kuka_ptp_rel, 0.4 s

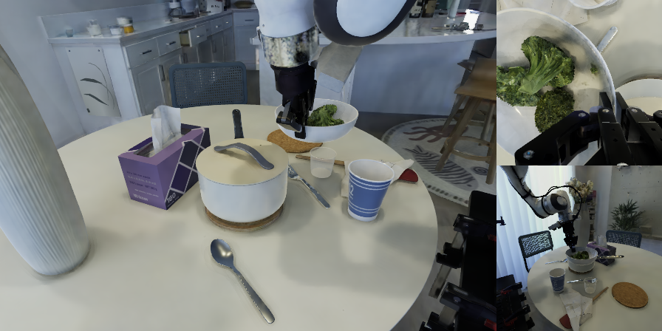R joints 15 8 -8 -128 -26 131 22, 529 3 192, 1 -35 -94, -5 94 -35, 10. Camera 302 503 435, 50 -70 -51, -82 -57 -3

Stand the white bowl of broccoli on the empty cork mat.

PTP_REL {A1 -3.34, A2 4.03, A3 -1.56, A4 3.60, A5 0.60, A6 2.30, A7 -5.46}
GRIP(0.0)
